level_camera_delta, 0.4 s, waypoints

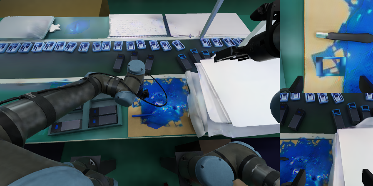R 330 322 319, -3 87 50, 100 -1 7, 88. L -15 685 316, -1 100 -1, 100 1 10, 88. Camera 750, 1 88 47, 100 -1 0

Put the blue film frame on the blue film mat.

L468402500501500500500
